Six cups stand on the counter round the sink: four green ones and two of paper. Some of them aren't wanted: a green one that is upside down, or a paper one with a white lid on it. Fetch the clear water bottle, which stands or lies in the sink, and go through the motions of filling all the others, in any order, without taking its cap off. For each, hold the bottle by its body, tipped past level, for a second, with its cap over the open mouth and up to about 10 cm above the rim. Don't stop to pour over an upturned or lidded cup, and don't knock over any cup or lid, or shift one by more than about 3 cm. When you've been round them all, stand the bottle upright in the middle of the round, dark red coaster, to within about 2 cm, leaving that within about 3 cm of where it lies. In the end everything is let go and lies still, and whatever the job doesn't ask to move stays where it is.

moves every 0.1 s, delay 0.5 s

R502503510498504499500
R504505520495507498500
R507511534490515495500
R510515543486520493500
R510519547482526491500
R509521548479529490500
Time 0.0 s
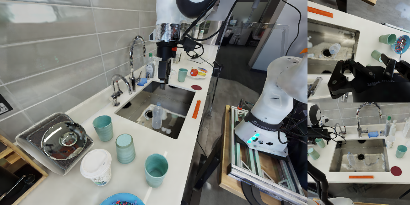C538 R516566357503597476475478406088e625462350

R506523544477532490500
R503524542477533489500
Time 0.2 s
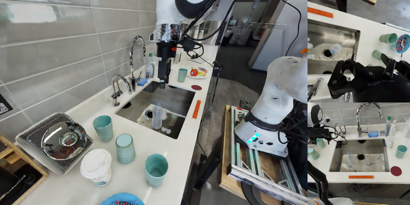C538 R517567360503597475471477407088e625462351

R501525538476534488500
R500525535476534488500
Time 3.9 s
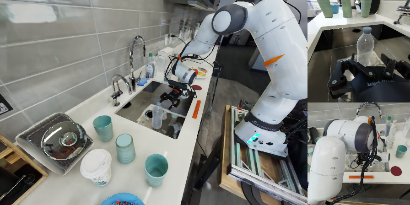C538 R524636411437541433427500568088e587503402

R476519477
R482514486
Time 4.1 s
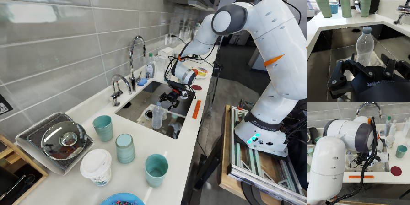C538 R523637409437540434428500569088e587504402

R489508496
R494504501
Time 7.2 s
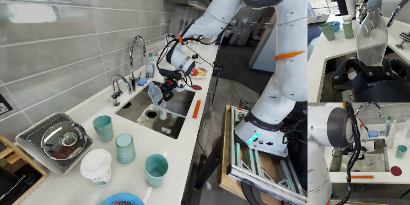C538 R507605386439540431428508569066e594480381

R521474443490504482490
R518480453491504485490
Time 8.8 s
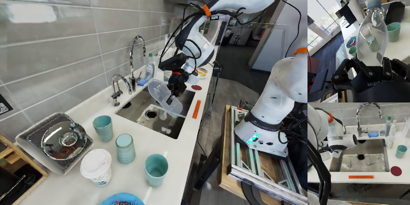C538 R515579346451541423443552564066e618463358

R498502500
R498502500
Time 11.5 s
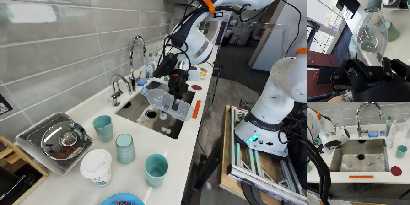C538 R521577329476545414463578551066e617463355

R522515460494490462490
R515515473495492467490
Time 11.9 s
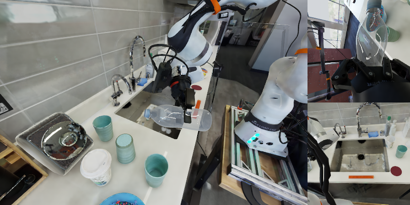C538 R531574309500539408488591539066e614464353

R504505499500496489490
R503501502501496494490
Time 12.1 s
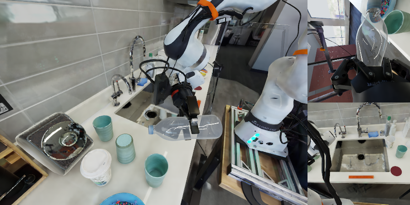C538 R535576300511534407503594535066e609465354

R504498504502497496490
R505497504502497497490
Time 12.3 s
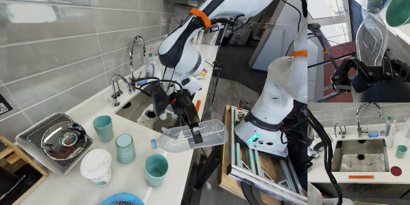C538 R537578295519529406516593532066e603468355

R505498504502497498490
R505498503502497498490
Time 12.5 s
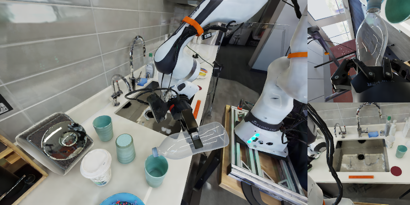C538 R538580293523525406524592530066e599470356

R503498503
R502499502
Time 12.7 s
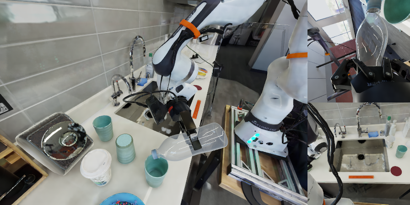C538 R537580293523524406526592529066e597471356

hold
hold
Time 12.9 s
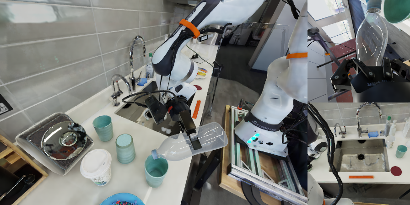C538 R538580293525524406527592530066e597471356

hold
hold
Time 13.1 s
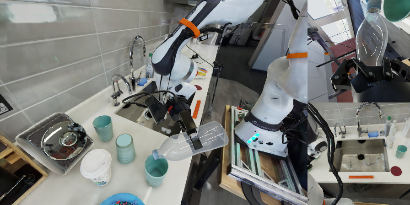C538 R538580293526524407527591531066e597471356

hold
hold
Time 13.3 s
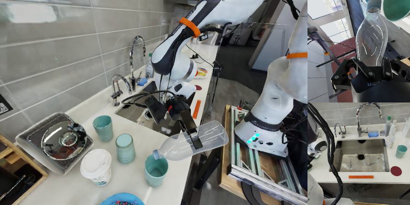C538 R538580293527525407527591532066e597471356

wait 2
R496497501499503505490
R491495503498506510490
R481492506497510518490
R473490508496513525490
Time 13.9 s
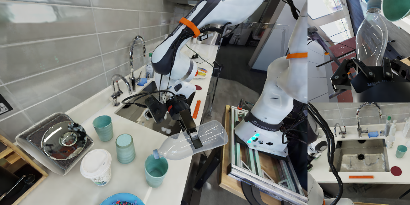C538 R538579294527525407527591532066e597471356

R461490514496516531490
R453489518497518535490
R440491525499520530490
R430493530501522525490
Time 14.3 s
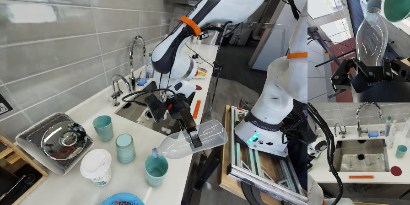C538 R537579294525525407524592531066e598470356

R422497534501524516490
R415500535501524509490
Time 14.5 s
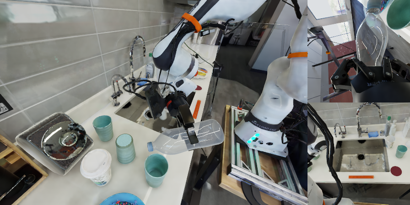C538 R533577295517525405515595528066e600469356

R413506535499524500490
R411513534497523494490
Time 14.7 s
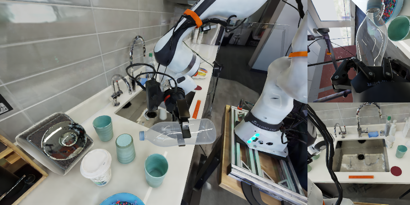C538 R526574298506525403501597525066e602468356

R419520531494521483490
R426525528490520475490
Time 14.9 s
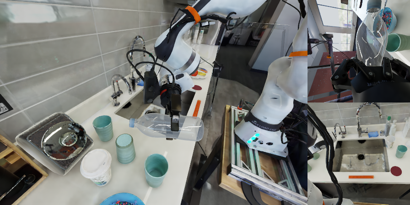C538 R516572302493526404493596526066e603468356

R437526523488517472490
R445526519487516472490
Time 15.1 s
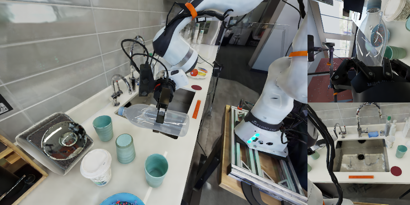C538 R505570307480526406492596528066e602468357

R456524514488513476490
R463522511489512479490
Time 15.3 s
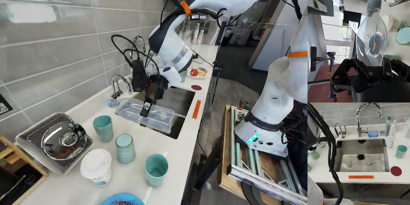C538 R494570312471526408497596528066e599470358

R473518508492509486490
R480515506495507492490
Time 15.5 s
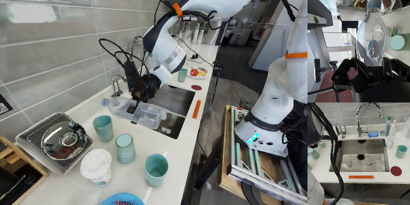C538 R486572316466527410511596524066e594473360

R485512505497505496490
R488510504498505498490
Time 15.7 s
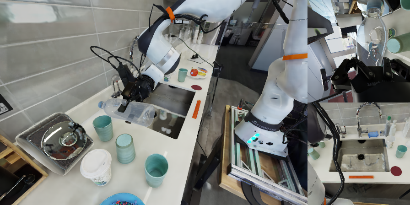C538 R479574318465526410526595518066e590476362

R489510504498504498490
R490510504499504498490
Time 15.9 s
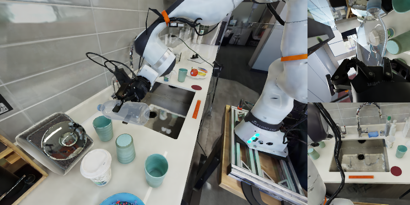C538 R476576319464526411535593512066e587478363

R491510503499503499490
R494507501
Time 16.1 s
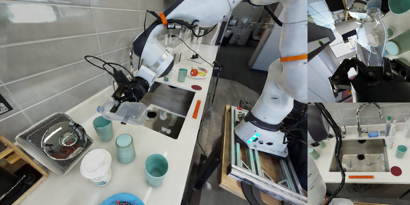C538 R474577319463525411539592510066e586479363

R496504500
hold
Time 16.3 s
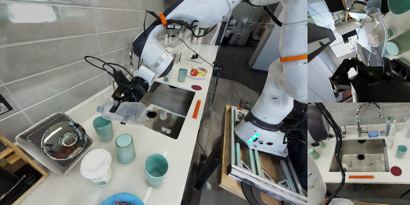C538 R474577320463525411540591509066e586479363

hold
R501497499
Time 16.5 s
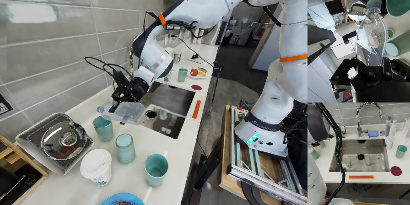C538 R473578320461525411541591508066e585480364

R502498500
R502499500
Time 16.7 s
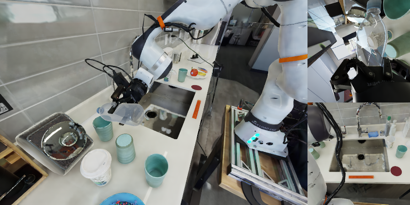C538 R472579321461525412541591507066e584481364

R502499500
R502499500
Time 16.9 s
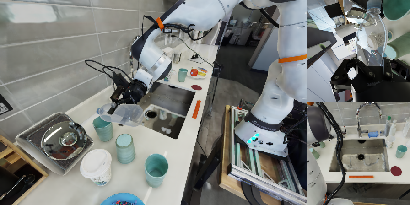C538 R471580321460525412542591507066e583481364

R502499500
R502499500
